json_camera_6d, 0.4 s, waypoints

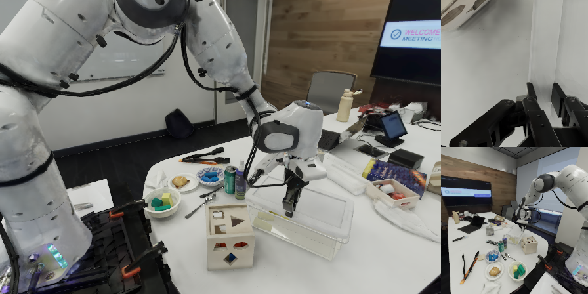R 221 201 722, 0 89 45, 55 -38 75, 23. Camera 655, 0 -90 -45
{"arm": {"position": [0.221, 0.201, 0.722], "rotation": [-0.838, -0.243, 0.488, 0.545, -0.379, 0.748], "gripper": 0.023}}

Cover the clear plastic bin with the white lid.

{"arm": {"position": [0.227, 0.206, 0.725], "rotation": [-0.842, -0.241, 0.483, 0.540, -0.373, 0.755], "gripper": 0.000}}
